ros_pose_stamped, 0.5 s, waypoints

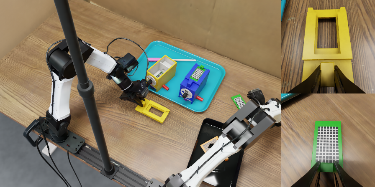R 514 -354 18, 44 56 -71, 78 -62 -1, 15. L 305 51 30, -1 -70 -71, -100 0 1, 16. Camera -259 -285 1067, 48 29 -83, 51 -86 -1
right_pose: {position: {x: 0.5139, y: -0.3540, z: 0.0175}, orientation: {x: -0.833, y: -0.400, z: -0.343, w: 0.170}}
right_gripper: {position: 0.0155}
left_pose: {position: {x: 0.3048, y: 0.0507, z: 0.0299}, orientation: {x: 0.654, y: -0.654, z: 0.264, w: 0.274}}
left_gripper: {position: 0.0161}

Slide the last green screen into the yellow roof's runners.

right_pose: {position: {x: 0.5093, y: -0.3512, z: 0.0607}, orientation: {x: -0.833, y: -0.400, z: -0.343, w: 0.169}}
right_gripper: {position: 0.0000}
left_pose: {position: {x: 0.3040, y: 0.0506, z: 0.0297}, orientation: {x: 0.654, y: -0.652, z: 0.265, w: 0.275}}
left_gripper: {position: 0.0000}
